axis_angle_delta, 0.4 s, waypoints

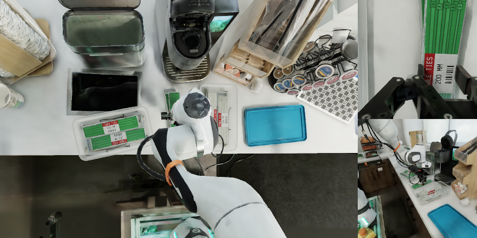R 508 74 28, -1 0 -100, -5 100 0, 48. Camera 447 205 891, 6 -16 -98, -2 -99 16

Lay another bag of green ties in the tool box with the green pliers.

position: 0.0 0.1 0.3; gripper: 0.8
